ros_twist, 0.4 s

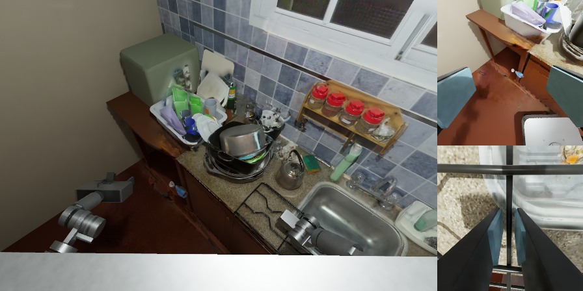R 368 -312 186, 19 -6 -98, -68 -73 -9, 13. L 482 394 424, 75 0 -66, -1 -100 0, 82. Base. Camera 72 0 1144, 64 1 -77, 1 -100 0

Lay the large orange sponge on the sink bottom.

right_twist: {linear: {x: 0.004, y: 0.002, z: 0.002}, angular: {x: 0.00, y: -0.01, z: 0.01}}
right_gripper: {position: 0.024}
left_twist: {linear: {x: 0.000, y: 0.000, z: 0.000}, angular: {x: 0.00, y: 0.00, z: 0.00}}
left_gripper: {position: 0.082}
cmd_vel: {linear: {x: 0.000, y: 0.000}, angular: {z: 0.000}}
